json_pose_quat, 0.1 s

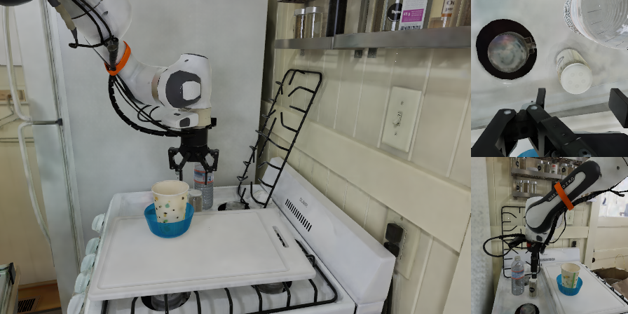R 551 251 126, -1 0 -100, 90 -43 -1, 67. Camera 260 -548 490, 44 84 -32, 89 -45 5
{"arm": {"position": [0.551, 0.251, 0.126], "rotation": [0.003, -0.846, -0.533, 0.006], "gripper": 0.067}}

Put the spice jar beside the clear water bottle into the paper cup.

{"arm": {"position": [0.559, 0.256, 0.103], "rotation": [-0.003, -0.845, -0.534, 0.000], "gripper": 0.068}}
